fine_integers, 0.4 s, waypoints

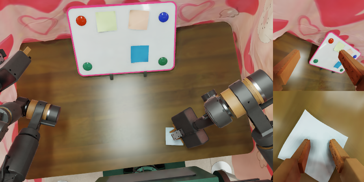R 190 -135 17, -18 47 -86, 93 37 1, 26. L 480 346 372, 73 -19 -65, 21 -84 49, 53. Camera 199 24 1132, 17 -2 -98, -11 -99 0
19024,-13501,1685,-14977,-22222,-4134,2586,48030,34600,37176,24867,5633,10388,5274

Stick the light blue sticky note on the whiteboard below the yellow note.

15673,-15687,1625,-14169,-22692,-3890,2600,48031,34591,37175,24870,5630,10384,5198
